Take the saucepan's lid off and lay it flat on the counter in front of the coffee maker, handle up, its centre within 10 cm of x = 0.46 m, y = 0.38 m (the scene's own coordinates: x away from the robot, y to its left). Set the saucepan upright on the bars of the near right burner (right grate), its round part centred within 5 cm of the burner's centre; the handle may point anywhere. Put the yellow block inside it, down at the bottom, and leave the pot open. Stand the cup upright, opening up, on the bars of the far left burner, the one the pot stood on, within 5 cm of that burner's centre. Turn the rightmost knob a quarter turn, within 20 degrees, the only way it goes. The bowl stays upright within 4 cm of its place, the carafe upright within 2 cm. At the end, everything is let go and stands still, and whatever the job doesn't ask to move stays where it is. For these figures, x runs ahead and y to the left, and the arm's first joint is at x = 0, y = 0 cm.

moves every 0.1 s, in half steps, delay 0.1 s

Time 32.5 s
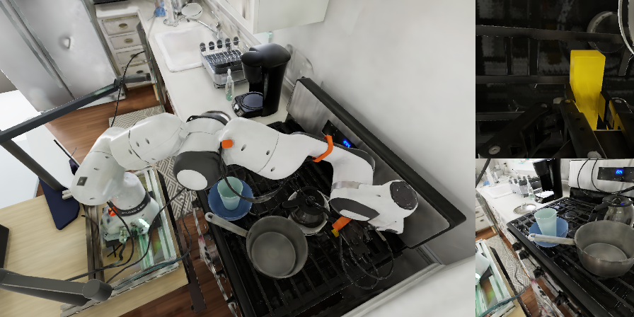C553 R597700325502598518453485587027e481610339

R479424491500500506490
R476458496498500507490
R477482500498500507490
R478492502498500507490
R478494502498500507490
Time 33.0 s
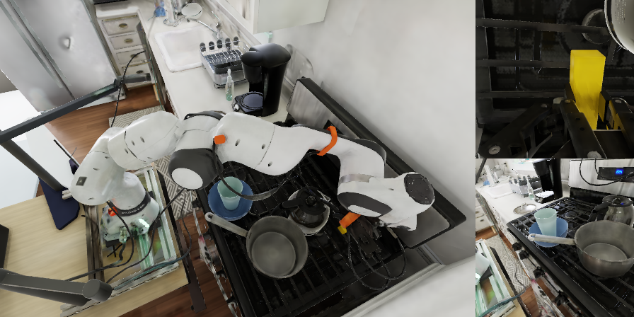C553 R598690323503598519453485587027e480607338

R478494502498500507490
R477494500498500507490
R479494499498502507490
R484492500
R488492501
R492492502
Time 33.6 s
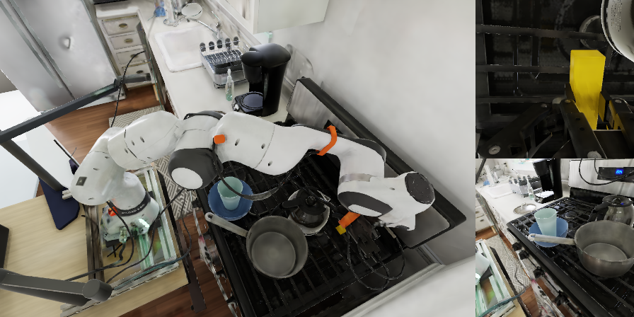C553 R596690323500598518453484587027e480606338

R494496502
R497500503
hold
hold
hold
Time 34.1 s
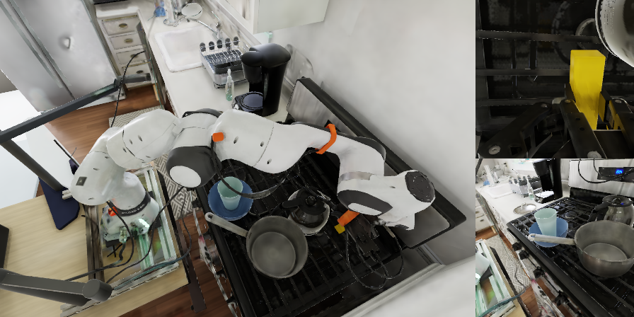C553 R594689323499598518454484587027e479605338

hold
R504500499
R504500499
R503500497
R503500497
R503500497
R483488482498504499490
R464476466498508499490
R429446442495518497490
R400422425495524497490
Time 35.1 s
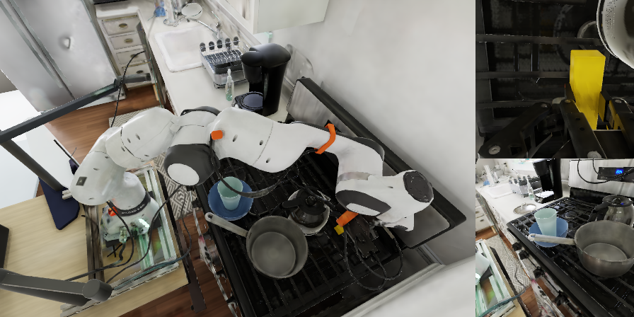C553 R593688321500599517456485589027e477601338

R367406427495532497490
R343402437496538499490
R321416462496542499490
R308434484494544500490
R300462502493544498490
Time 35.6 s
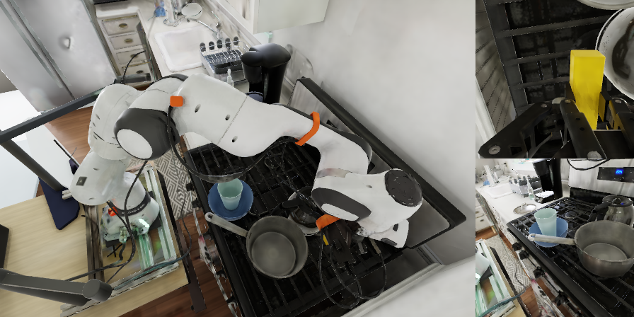C553 R574672307505599511476491597027e460579339

R297484513491544498490
R313522513493542498490
R332550506493540498490
R375594497493538498490
R413626490493538498490
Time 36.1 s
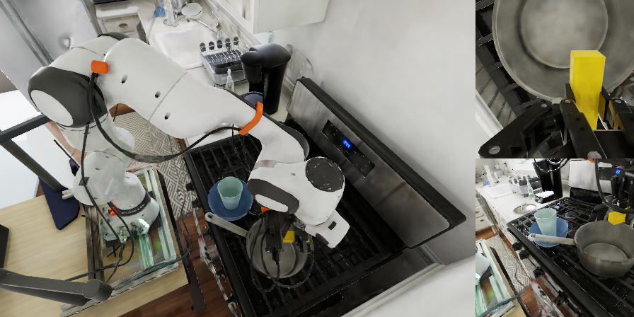C553 R542673306507600503502496600027e436562343

R452636490493532498490
R481636490494528500490
R501616489494520500490
R513598488496514499490
R520570489498508499490
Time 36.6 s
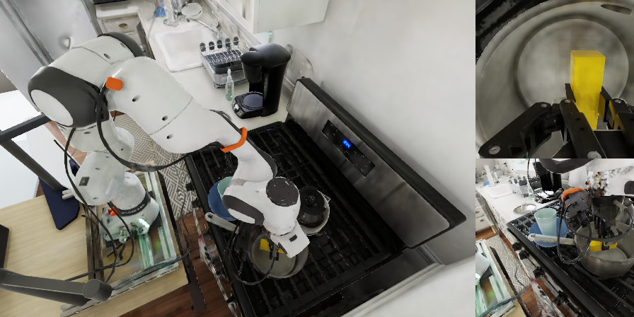C553 R531696306507600499519500598027e436562343

R522548488499506498490
R522526490
R523512492
R523506494
R523504494
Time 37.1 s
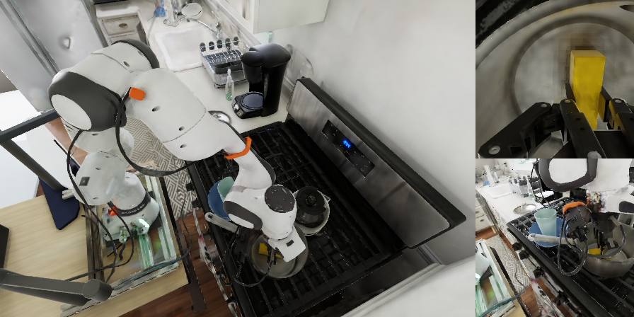C553 R531703305507600497521501598027e442565343

R521504493
R517506494
R511506495
R505504497
hold
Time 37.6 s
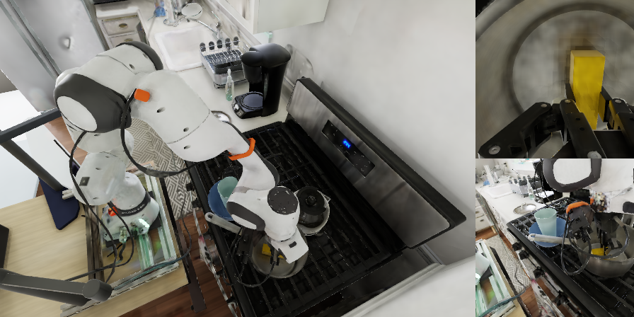C553 R534703305508600498523501597027e444566343

hold
R496496499
R496496499
R496496499
R496496499
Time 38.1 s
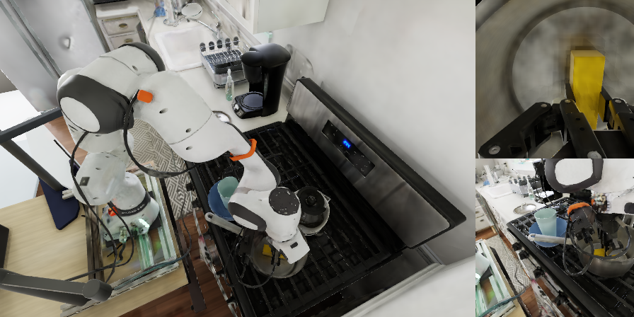C553 R534704305508600497522501598027e445566343

R496496499
R496496499
R496496499
R496496501
R496496501
R497496503
R497496503
R497498503502500499519
R497498503500500500519
R495500503501500502519
R495500503501500502512
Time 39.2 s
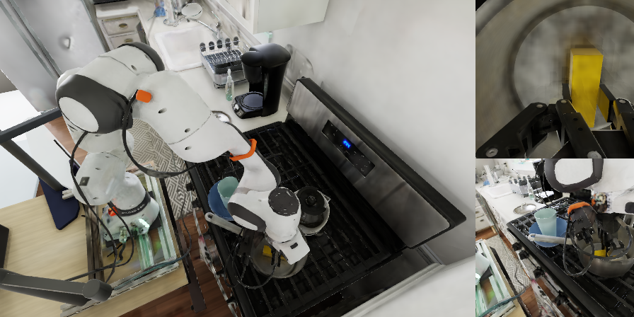C553 R534703304508600498522501598037e444566342

R495502503
R496502501
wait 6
R498472501
R496444501
R489404505
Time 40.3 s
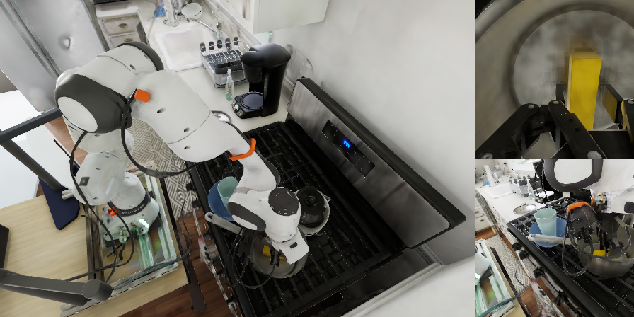C553 R533703305507600498521500598045e442565342

R481374507
R453356525504506501500
R426352542508508500500
R396372570511510501500
R375394592513512503500
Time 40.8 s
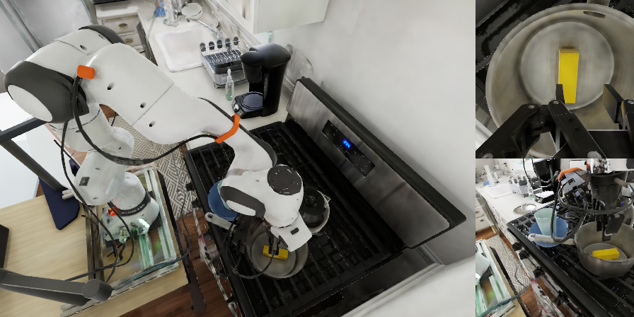C553 R528681308506600500521498598045e425559343

R364428614513512503500
R360450629513510503500
R365466632513510501495
R370474629513510501495
R391476607510510499495
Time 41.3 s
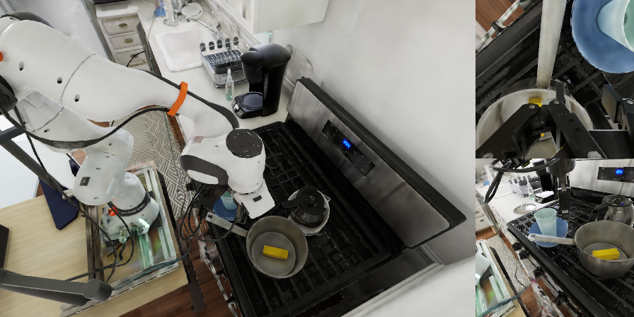C553 R505668327502600509526491596042e395557345

R411474589508508498500
R447480559505508497500
R475486538505506497500
R493492522506506498500
R504498515504506499500
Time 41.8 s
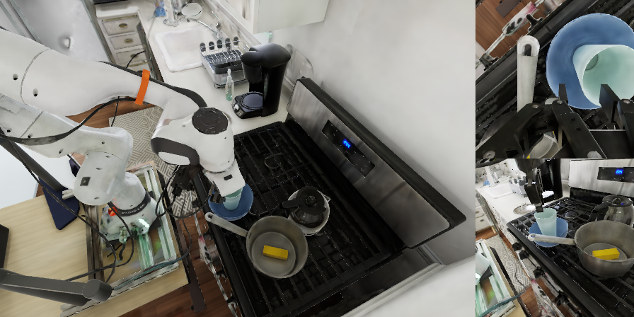C553 R490664339503599511527489596039e375561346

R508500514504506501500
R510500514504506501500
R509500512
R508500508
R509500502
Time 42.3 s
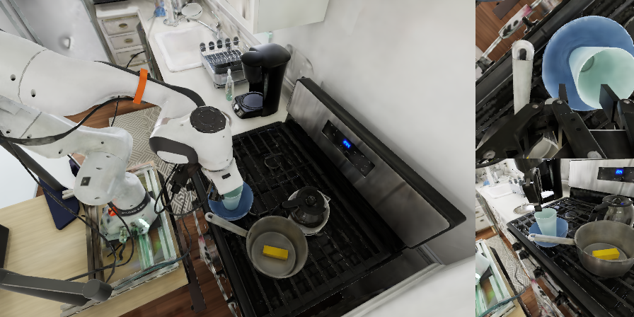C553 R490664341503599512529488595039e374562346

R508500498
R507500496
R507500496
R508498498
R506498498
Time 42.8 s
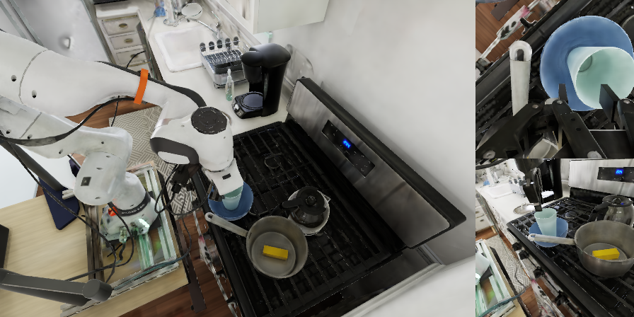C553 R490664341503599513530487594039e375561346

R504498499
hold
hold
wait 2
R502528501
R503554505
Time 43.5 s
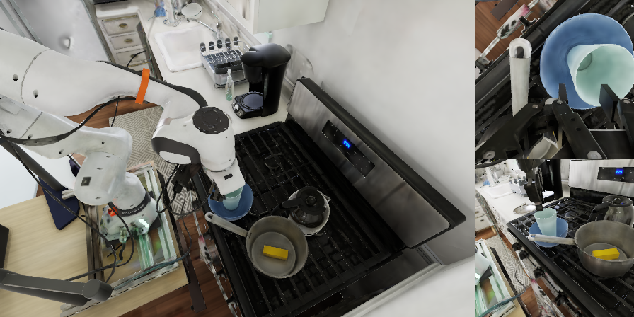C553 R491664341503599513530487595039e376561345

R504586509
R501610512
R499602513
R496586509
R497554505500496500460
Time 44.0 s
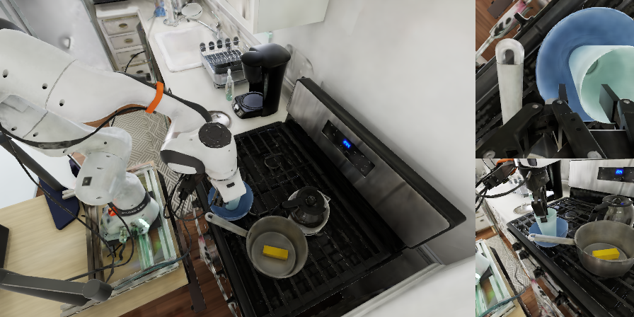C553 R493678342503599512531487594039e384558345

R497528503502496499460
R496512501501496498463
R494504502501496498472
R494502502501496498482
R492502502501496498491
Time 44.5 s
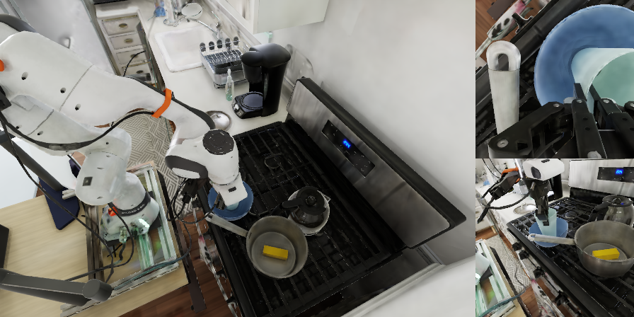C553 R493683343503599512531488594006e389557345

R492502500501496498495
R492502502501498498495
R492502502500498500495
R492502502
R492502502
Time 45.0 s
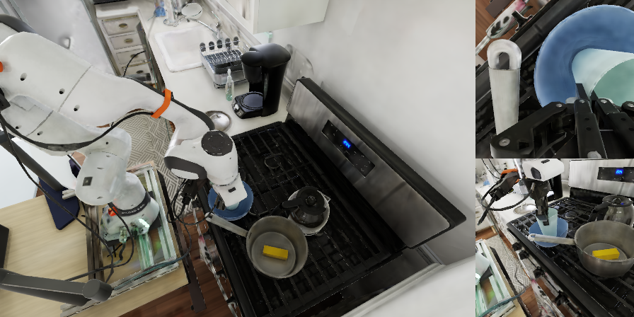C553 R493683343504599513529487595004e389557345

R494502502
R496502501
R496476501
R498452501
R498412501
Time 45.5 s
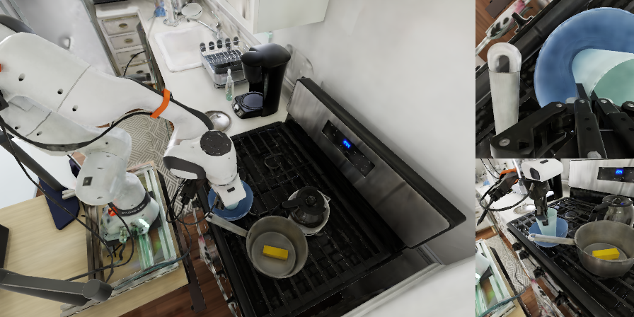C553 R492683343503599513529487595004e387558344

R503374497
R509368494
R508378490495504497495
R505418486496506499495
R502452485494506502495
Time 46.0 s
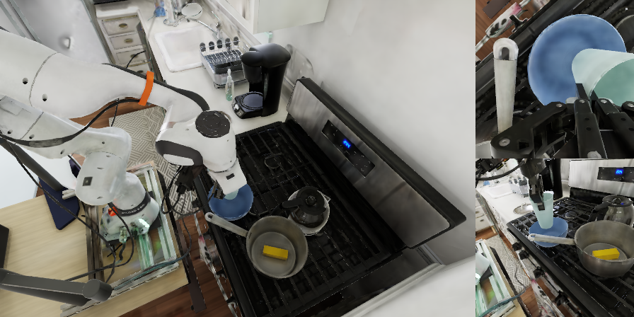C553 R492666345504599516526484595004e377561344

R502474483493506504495
R504484483493508504495
R506484482493508504495
R506484482493508504495
R506486484493506504495
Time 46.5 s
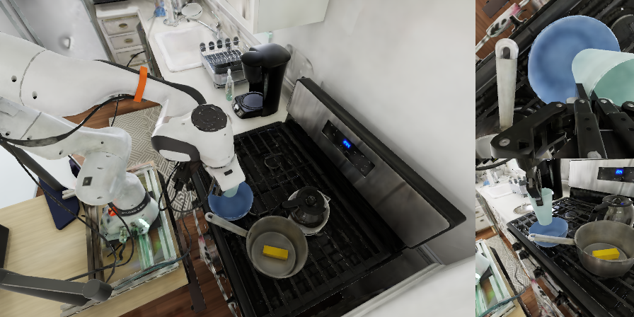C553 R492663345504599515527484595004e374562344

R507488488494504502495
R507494494
R503500497
R502504499
R502506499
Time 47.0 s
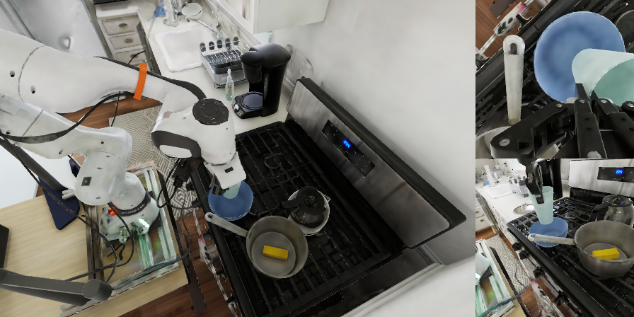C553 R492661343504599512530487595004e374562345

R502504499
hold
hold
hold
hold
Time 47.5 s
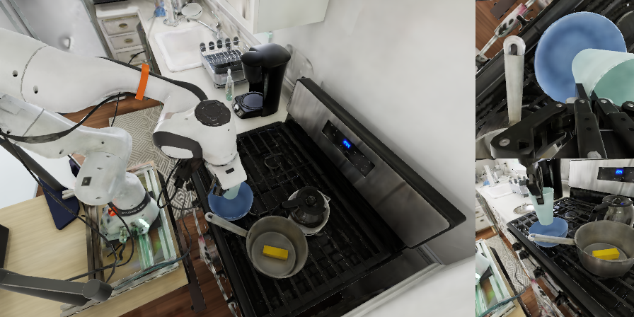C553 R492662343503599512530487595004e376561346

hold
R515494527502506499495
R532488554502514499495
R559474600502530499495
R581466638502542499495
R596474665502554499495
R605488675504562501495
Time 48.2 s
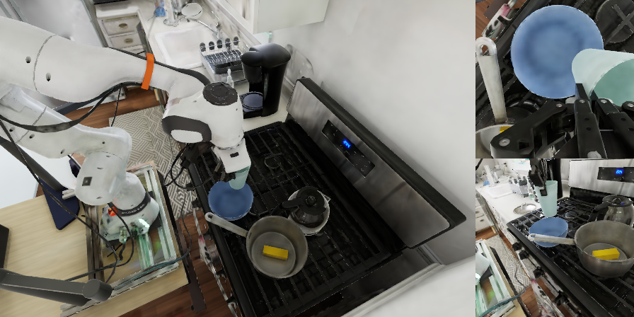C553 R499657354506599510543488589004e380560348

R607512675504570501495
R608530670507574502495
R610544668507576502495
R610552668507576502495
R608560660507572502495
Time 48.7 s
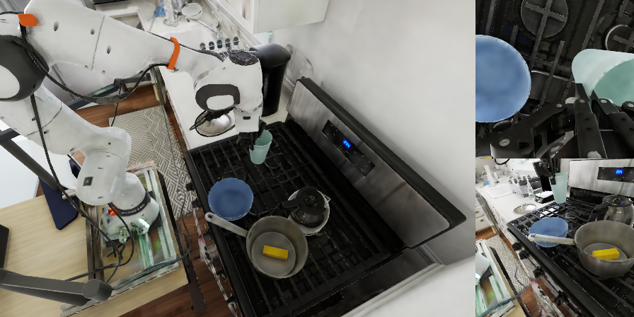C553 R516659385511599506577488563004e399556354

R607564650504568501495
R593576621504558501495
R579584597504548501495
R555590560504536501495
R536592534504526501495
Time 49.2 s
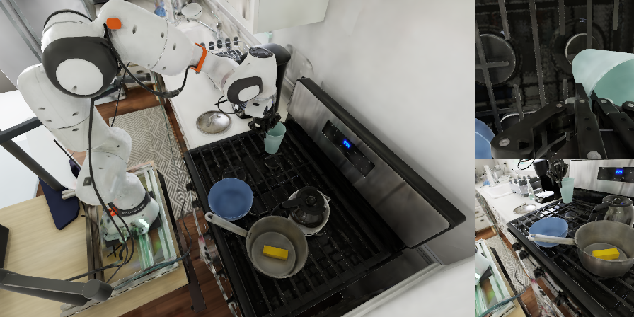C553 R531672409512599503594487531004e424558359

R519574518502516499495
R509554512502508499495
R506526509
R506508507
R503498505
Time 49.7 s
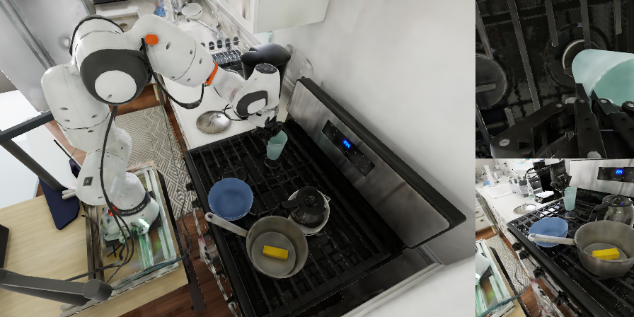C553 R534684412511599503597489523004e435562360

R503498503
R503498503
R503500503
R501500504
hold
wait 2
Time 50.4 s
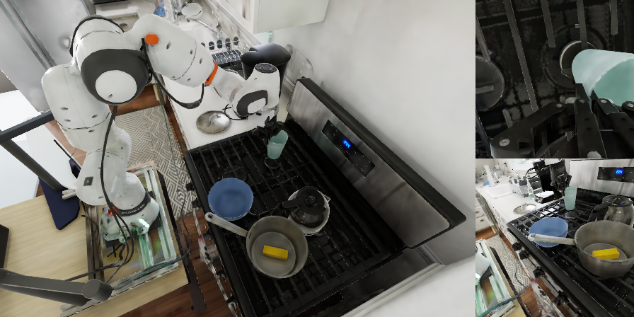C553 R534684412512599503597487522004e435562360

hold
hold
hold
hold
hold
R498500499500500500530
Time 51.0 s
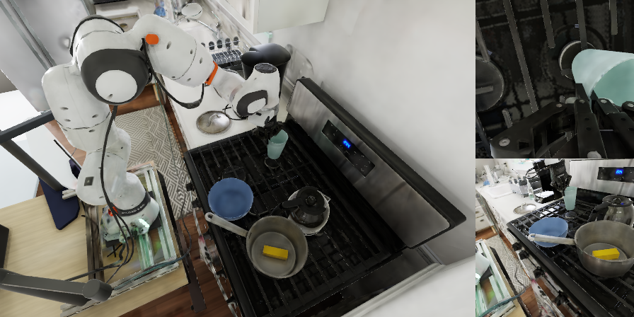C553 R534684412512599503597487522004e435562360

R498500499500500500530
R498500499500500500529
R498500499500500500520
R498500499500500500511
hold
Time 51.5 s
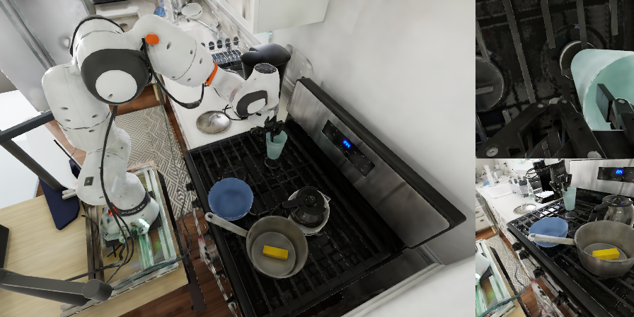C553 R534684412512599503597487522033e435562360

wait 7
R498474499
R493452498
R483430467493504498500
R469416438489510497500
R455414390484516494500
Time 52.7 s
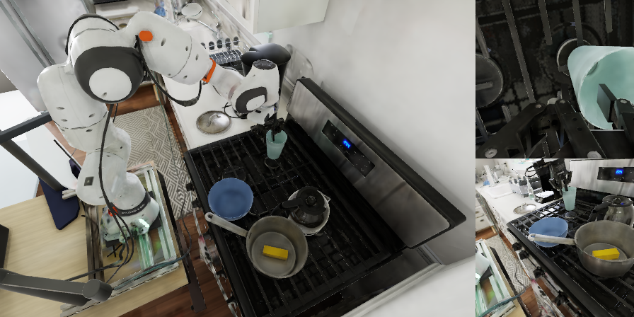C553 R535679411514599502597486522035e431561359

R443420352479522491500
R434432325479524489500
R431442313481526489500
R428452310483526490500
R428458310487526489500
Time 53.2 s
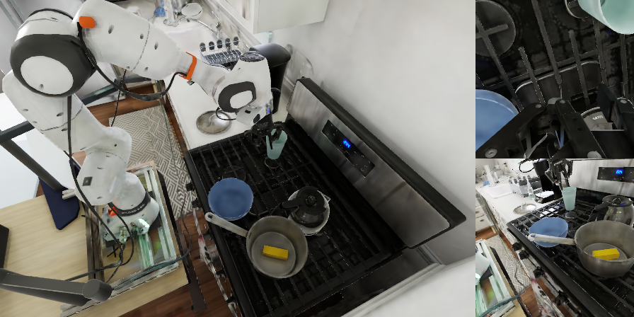C553 R528667386520597491598481511035e411556356

R429464312489526490500
R432468315494524491500
R432476317498522492500
R434482319500520494500
R435492323507520494505
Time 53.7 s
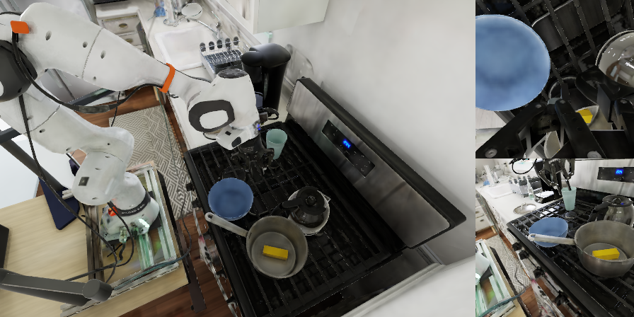C553 R517661352523596483597476492035e392557354

R434502325511520495505
R432518332520524497506
R427532337526526497500
R422560359541534500500
R418582375550540502500
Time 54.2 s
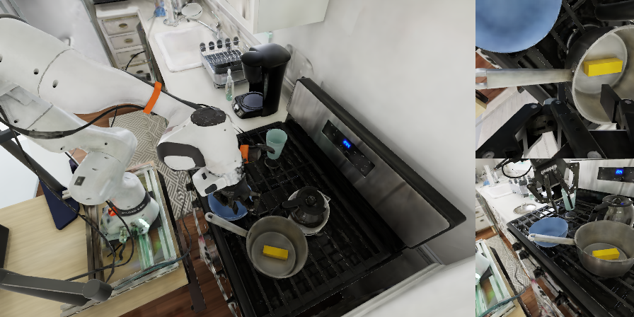C553 R504664319522597489593476472041e382559352

R419612409558550501505
R423636433563556502505
R428656461560564501506
R432668478554568501500
R442676482539570498500
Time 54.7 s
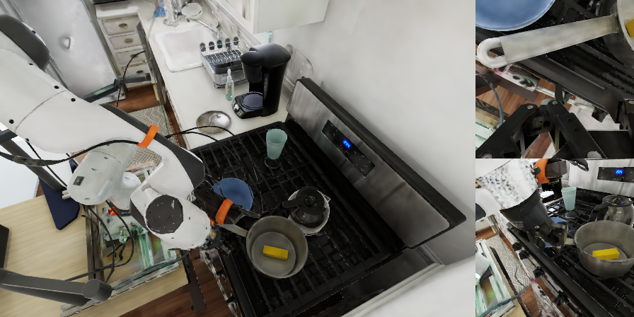C553 R488685306525595520575494434047e388558344

R446680477524572496500
R462670440492558494500
R474662401465548491500e800536526
R497640352432524486500e817560550
R518628307404506481500e829588568
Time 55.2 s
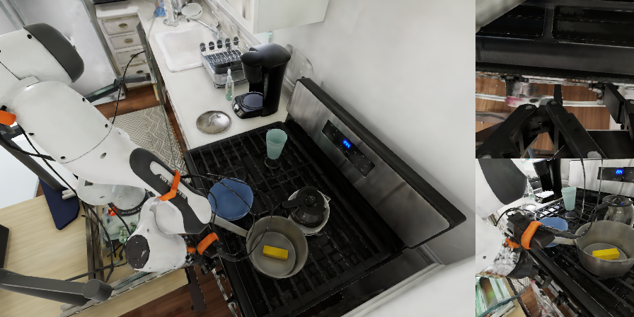C553 R480709306539589524546504412048e409557336

R535610291392490482500e812602572
R545596282384478483500e794616575
R549580299391474487500e758614570
R549564316400470491500e719610563
R541548347418474496500e673596552
